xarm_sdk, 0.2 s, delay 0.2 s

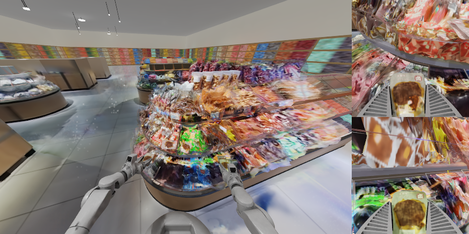R 491 -371 820, 85 -25 -47, -15 -96 23, 66. L 531 251 841, 80 -28 -53, -27 -96 9, 64. Base. Camera 53 25 1551, 84 -1 -55, 0 -100 1
right.set_servo_cartesian([491.0, -371.3, 820.0, 154.5, -58.4, 13.1])
right.set_gripper_position(465)
left.set_servo_cartesian([531.4, 251.4, 841.0, 170.2, -57.5, -7.4])
left.set_gripper_position(457)
base.move(0.0, 0.0, 0.0)

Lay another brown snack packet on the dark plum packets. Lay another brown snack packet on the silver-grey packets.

right.set_servo_cartesian([495.6, -380.2, 803.5, 154.2, -58.3, 12.8])
right.set_gripper_position(454)
left.set_servo_cartesian([540.3, 255.9, 821.5, 169.8, -57.4, -7.1])
left.set_gripper_position(447)
base.move(-0.1, 0.0, 0.0)
